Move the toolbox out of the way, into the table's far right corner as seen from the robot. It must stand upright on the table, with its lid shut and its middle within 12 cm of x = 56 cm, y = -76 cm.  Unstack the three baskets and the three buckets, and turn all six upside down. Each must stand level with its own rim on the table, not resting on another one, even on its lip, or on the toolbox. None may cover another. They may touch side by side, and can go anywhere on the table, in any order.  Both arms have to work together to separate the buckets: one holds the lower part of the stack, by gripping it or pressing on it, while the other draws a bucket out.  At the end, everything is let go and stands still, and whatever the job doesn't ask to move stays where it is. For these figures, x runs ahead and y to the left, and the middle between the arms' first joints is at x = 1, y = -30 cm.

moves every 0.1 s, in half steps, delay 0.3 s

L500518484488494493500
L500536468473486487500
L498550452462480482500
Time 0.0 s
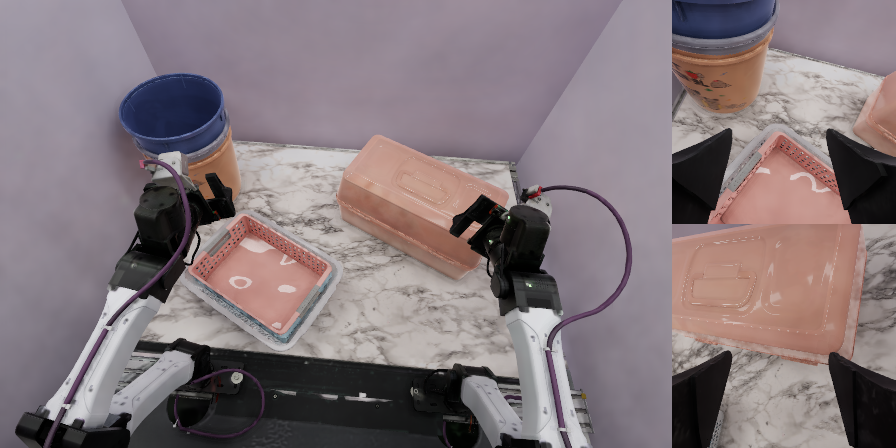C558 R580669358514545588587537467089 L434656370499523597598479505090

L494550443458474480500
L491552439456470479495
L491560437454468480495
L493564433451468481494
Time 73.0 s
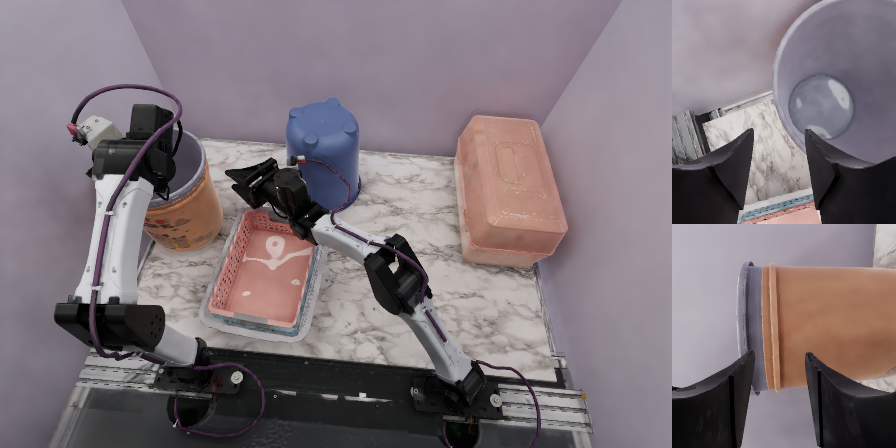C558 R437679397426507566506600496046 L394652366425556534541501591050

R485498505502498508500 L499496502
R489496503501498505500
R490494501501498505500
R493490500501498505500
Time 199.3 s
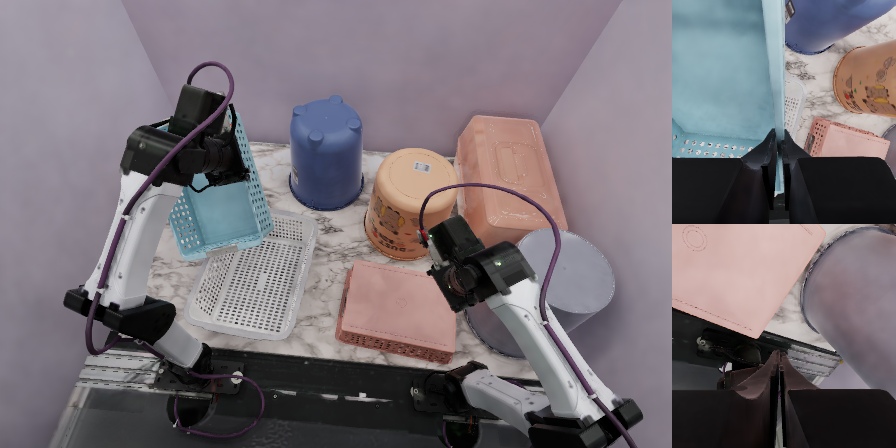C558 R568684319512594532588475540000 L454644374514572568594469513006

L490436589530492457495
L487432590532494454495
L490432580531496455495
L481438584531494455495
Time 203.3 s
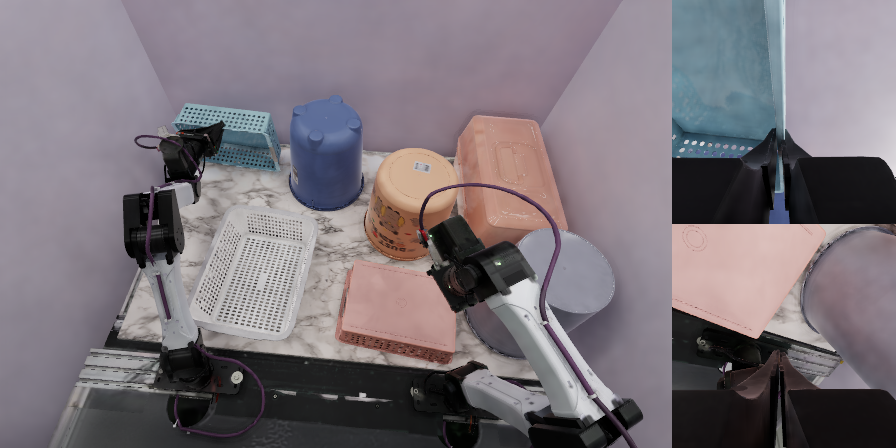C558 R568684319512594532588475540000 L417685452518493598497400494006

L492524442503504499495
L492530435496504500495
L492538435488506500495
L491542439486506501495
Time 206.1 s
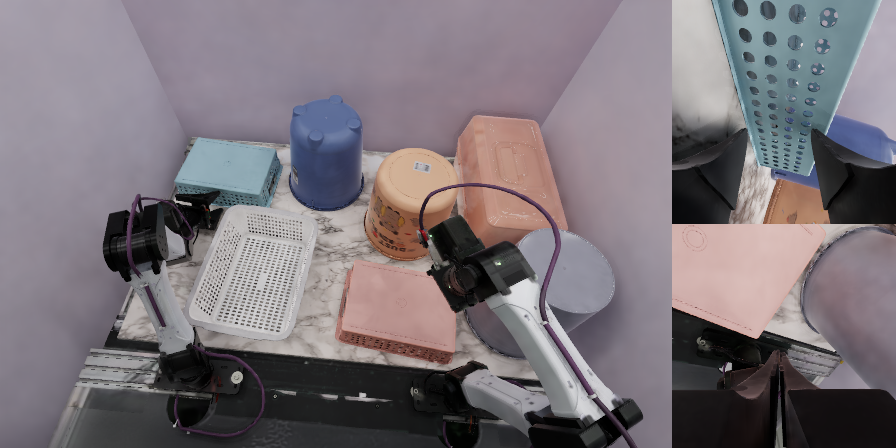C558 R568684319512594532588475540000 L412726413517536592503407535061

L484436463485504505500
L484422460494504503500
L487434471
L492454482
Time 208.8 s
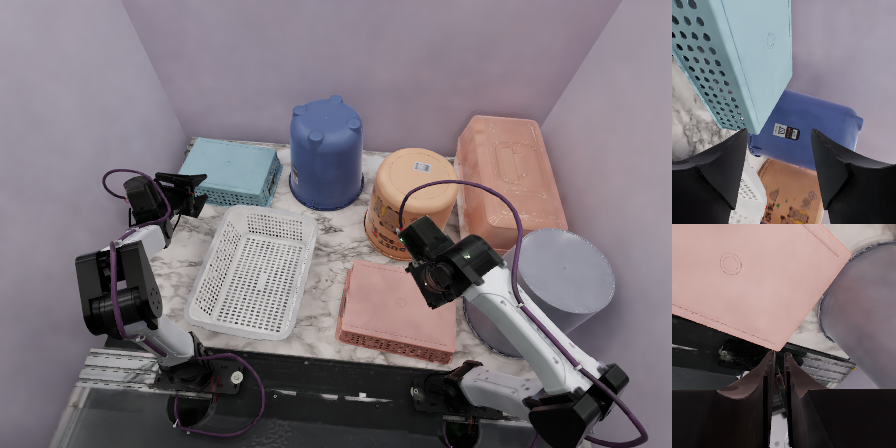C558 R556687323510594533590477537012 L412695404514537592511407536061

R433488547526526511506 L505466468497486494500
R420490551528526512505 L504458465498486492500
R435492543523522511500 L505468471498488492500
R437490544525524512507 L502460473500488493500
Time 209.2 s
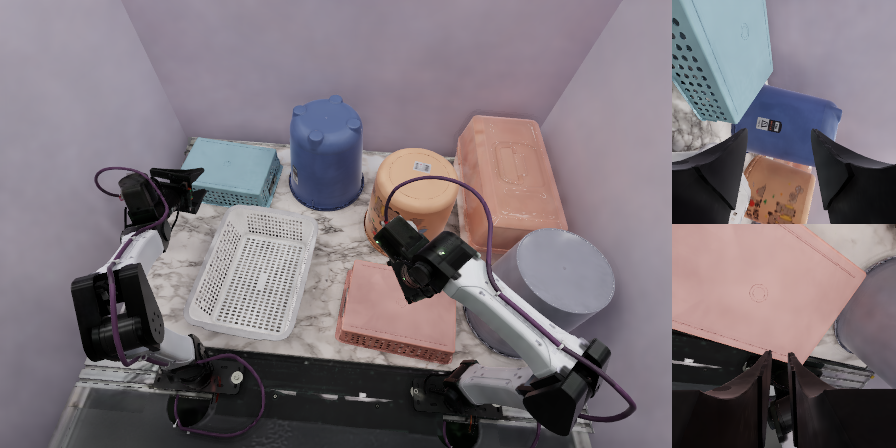C558 R545689327510592538593478530018 L414684400511533594510406532061

R434488545527524513506 L500456477500486493500
R418488550530524513500 L496442475501486494500
R434490542526522511500 L497446482501488494500
R435492543526524511506 L495440481505488496500
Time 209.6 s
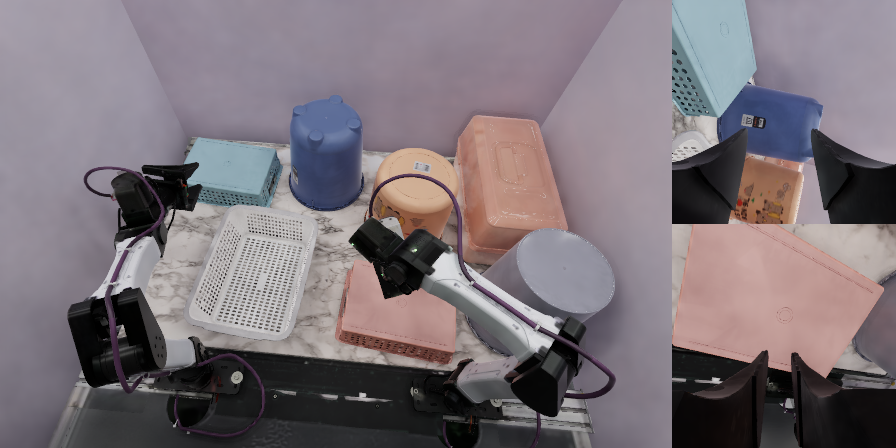C558 R536691330510590542595479523023 L414675396507529595508404528061

R433492544527524513506 L493444480503486495500
R419490548530524515505 L492440477502486492500
R434492542525520512500 L493450480501488494500
R434494542527522513507 L494444478504488493500
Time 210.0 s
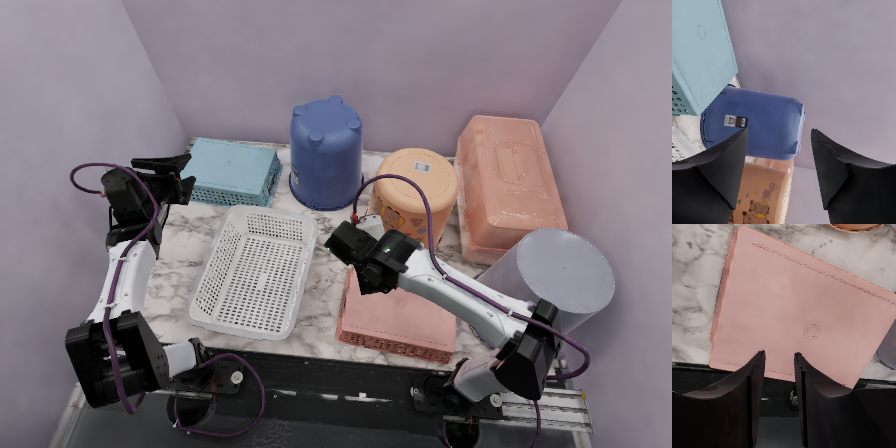C558 R526693334511587548597480515028 L414664393503523597507403523061

R431490543527524513506 L494446478504486493500
R417492547530524515505 L493440475504486493500
R433490540527520513500 L495450481503488495500
R437494540527522513507 L497446477504488493500
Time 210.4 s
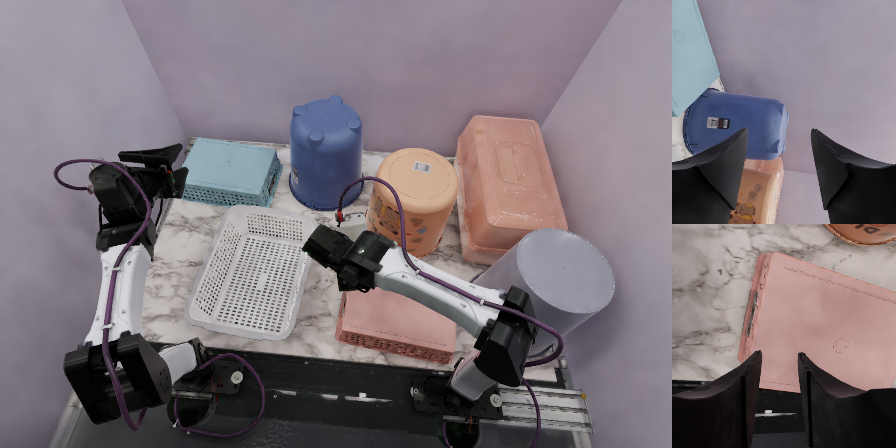C558 R514695338511584554598483506037 L413651390499517599506402517061

R435492543529522514506 L498448476504486493500
R419490548532524516500 L497440473505486491500
R435492541527520513500 L496454479504488493500
R436496539527520513507 L492448477506486494500
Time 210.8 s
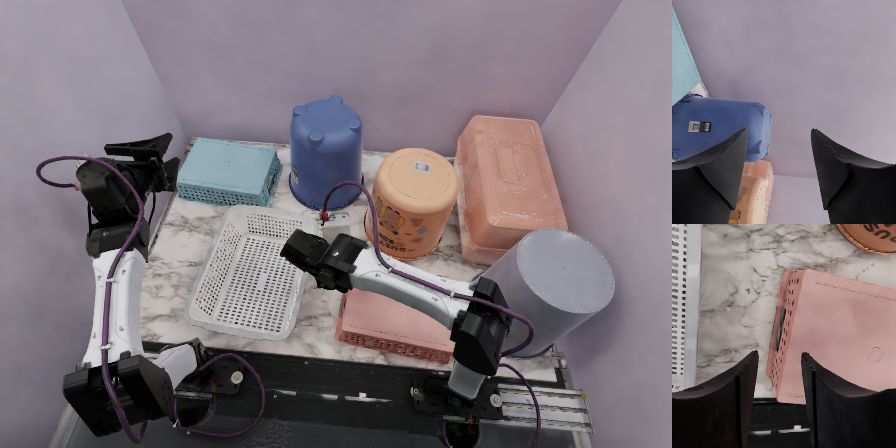C558 R505698340511580558599486500041 L413641386495511599506401511061

R436494542529522514507 L492452477504486493500
R423494548534522517505 L494442474505486491500
R437494540529518514500 L494454478504488493500
R464490530523514509500 L493450475507488492500
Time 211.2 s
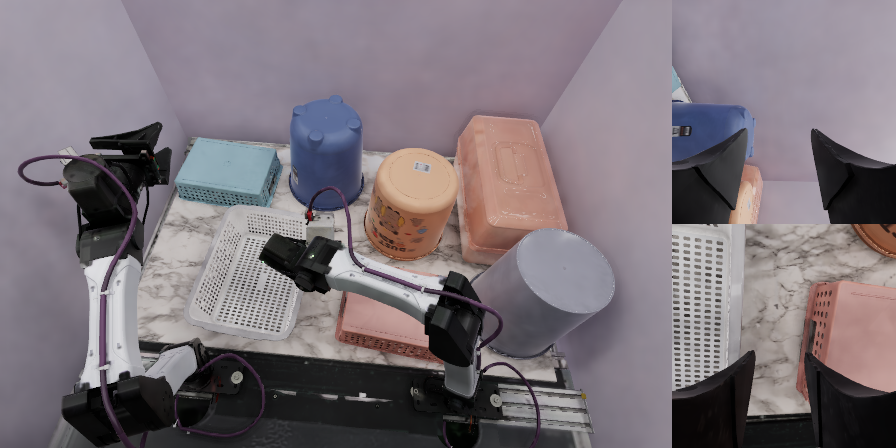C558 R495700344512576564599491492047 L414629382491504599505400505061

R489478523518512506500 L492452477505488491500
R496468523517510507500 L490446478505486491500
R498472520514508504500 L492454482504488493500
R500476516512506503500 L491464483504490493500
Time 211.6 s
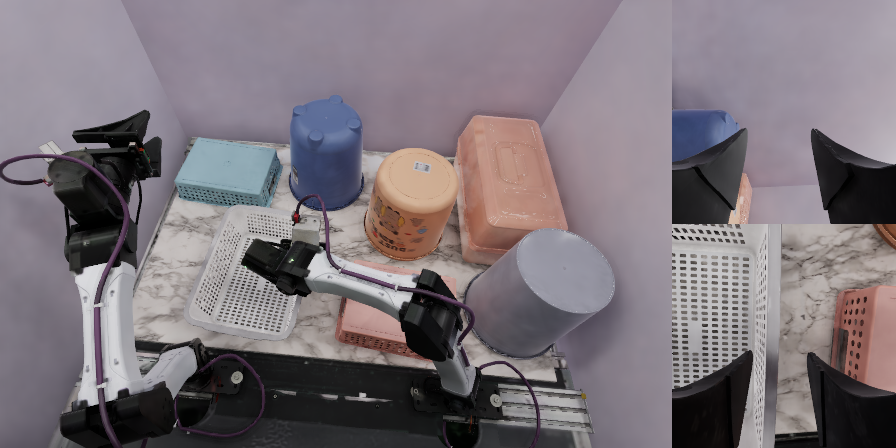C558 R486704347513572569599496486050 L414617377486497599505400497061

R500476516512506503500 L489478487500490493500
R501482514511506502500 L489484491498492492500
R501486510506504501500 L490484494500492493500
R501494505 L490490497498492492500
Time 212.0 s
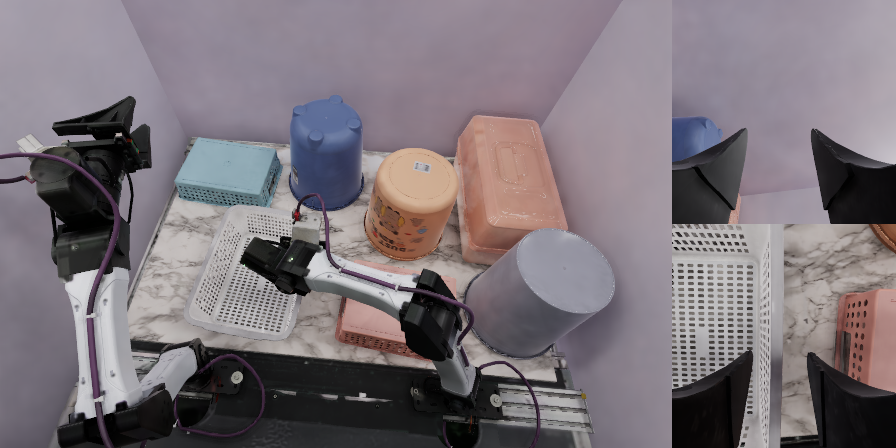C558 R485702348513570570599498484050 L414607373483490598505401491061

L490500501496492491500
R503504499 L490502501495494493500
R501504498 L491502504497494494500
R502504497 L491502504497496494500
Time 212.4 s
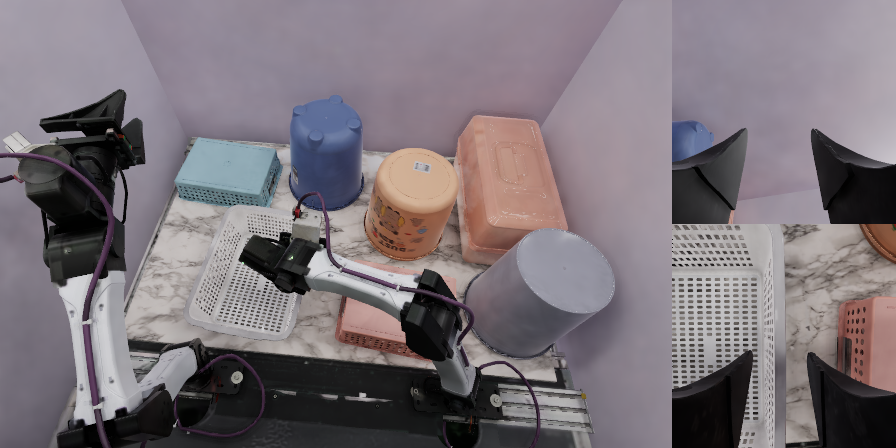C558 R485700350513567573598500482050 L413602370480487597505401488061

R501504498 L491500504497496494500
R501504498 L492504507497496494500
R501504498 L493510508495496493500
L493518512493496492500
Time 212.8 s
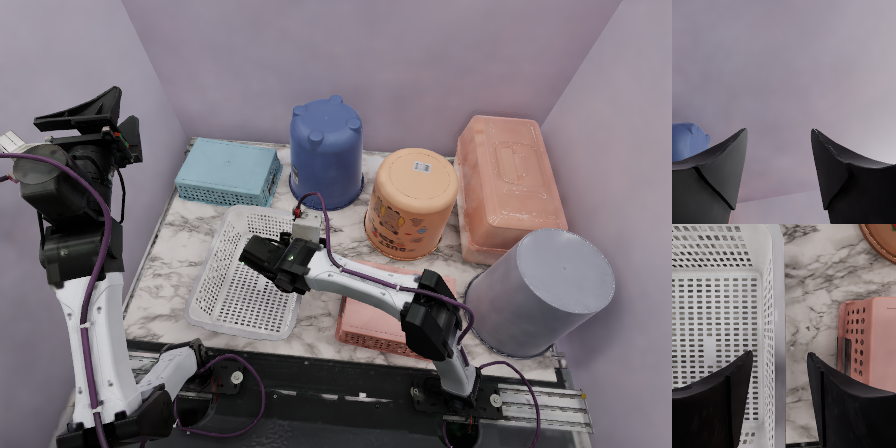C558 R485700350513567573598500482050 L413600369480486597505401487061

L490518513493496492500
L490518513492496493500
L493518512494498494500
L493516512494498494500
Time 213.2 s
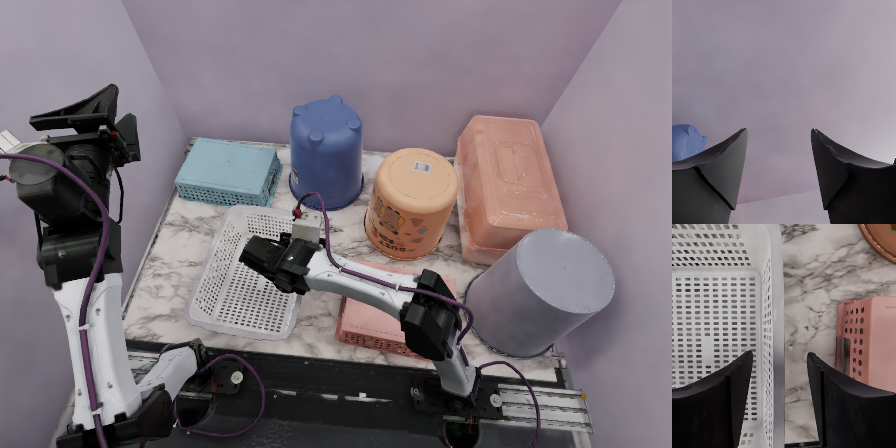C558 R485700350514567573598499482050 L413598368479485597505401486061

L496514511496498495500
L497512510
L499508506
L499504502
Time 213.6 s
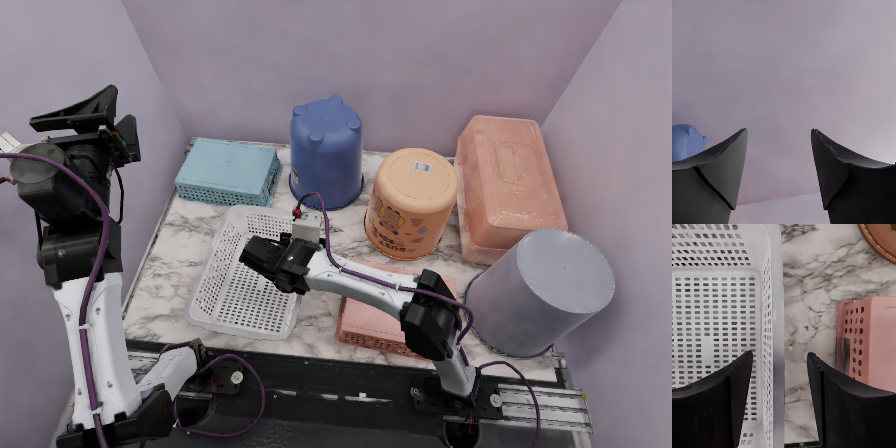C558 R485700350514567573598499482050 L412599369477487597503401488061

hold
hold
hold
R496506502
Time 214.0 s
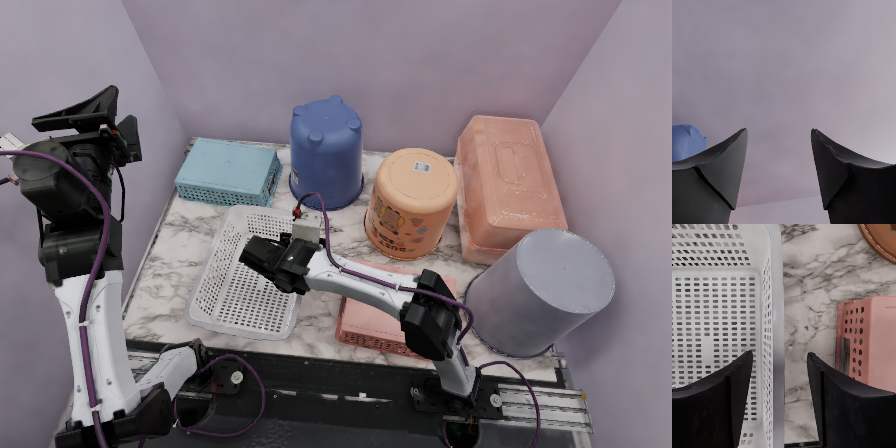C558 R485700350514567573598499482050 L412600369477488597502401488061

R494512506500496500500
R493522508
R491530508
R493548508
R498562508
R501568510
R500566512
R501562514
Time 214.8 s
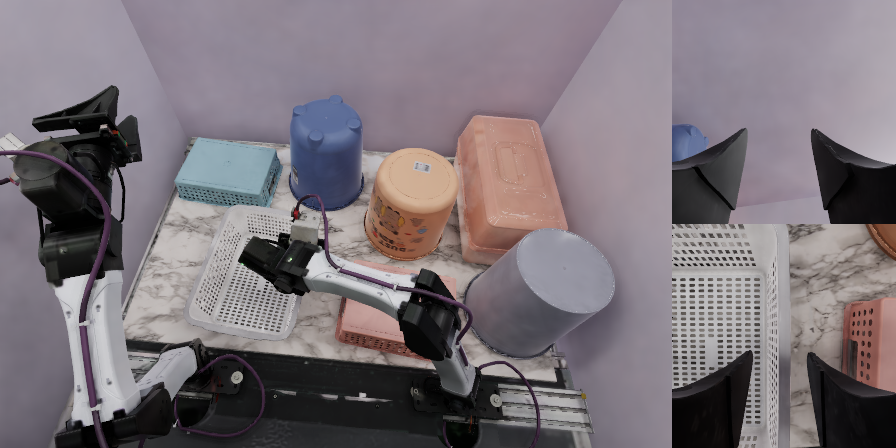C558 R484703351512567573599500483050 L412600370477488597502401489061

R501560514
R500546512
R500532507
R501518505
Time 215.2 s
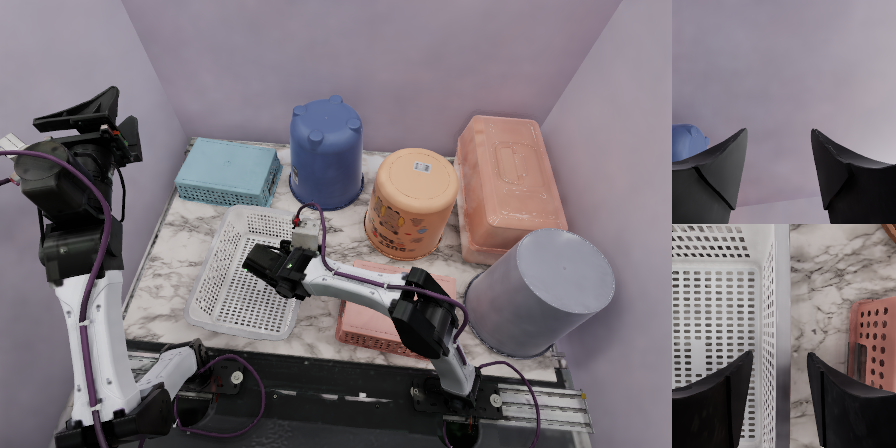C558 R484711351513567573599499483050 L412601370477489597502401489061

R502512504
R508514502498498499475
R509514501498498499475
R511512502498498499460
